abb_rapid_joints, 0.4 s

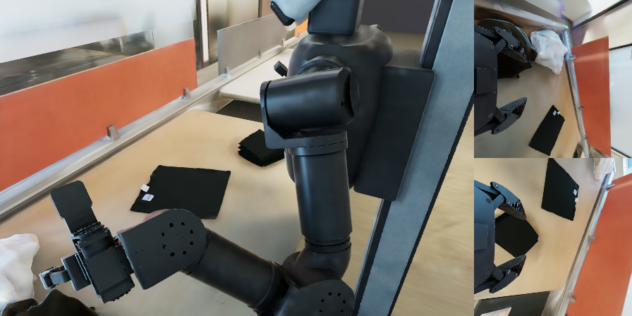R joints 12 -9 -43 -130 37 43 86, 352 -466 192, 67 16 -72, 38 -91 15, 92. L joints 13 16 46 -131 -18 54 -80, 374 447 231, 75 -31 -59, -38 -92 0, 92. Camera -107 714 730, 38 -77 -51, -90 -44 0
T_ROB_R: MoveAbsJ [11.6,-9.2,-42.6,-130.3,37.2,42.7,86.2], vmax, fine, tool0;
T_ROB_R: g_MoveTo 92.4;
T_ROB_L: MoveAbsJ [12.6,15.8,45.6,-131.3,-17.6,54.0,-80.3], vmax, fine, tool0;
T_ROB_L: g_MoveTo 92.4;

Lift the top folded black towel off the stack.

T_ROB_R: MoveAbsJ [34.1,-15.3,-29.6,-135.1,50.4,30.3,66.9], vmax, fine, tool0;
